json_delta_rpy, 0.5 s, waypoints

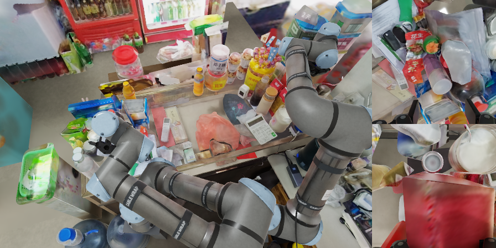R 679 -510 241, 0 0 -100, -38 93 0, 65. L 296 341 295, 44 16 -88, 15 96 25, 61. Camera -151 43 1097, 52 2 -85, 6 -100 1

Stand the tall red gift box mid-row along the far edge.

{"right": {"position": {"x": 1.4, "y": -2.4, "z": 52.8}, "grip": 0.28}, "left": {"position": {"x": 0.0, "y": 0.0, "z": 0.2}}}
